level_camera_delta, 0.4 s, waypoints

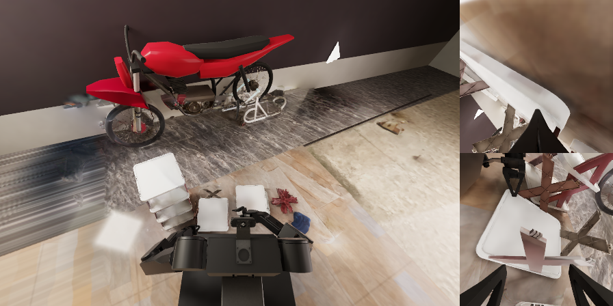R 58 1246 453, -85 48 21, -14 -60 79, 69. L -209 1393 415, 56 67 49, -80 59 11, 0. Camera 1420, 2 77 64, 100 -2 0

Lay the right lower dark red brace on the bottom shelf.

R455526507499500501501 L498503497498501501501
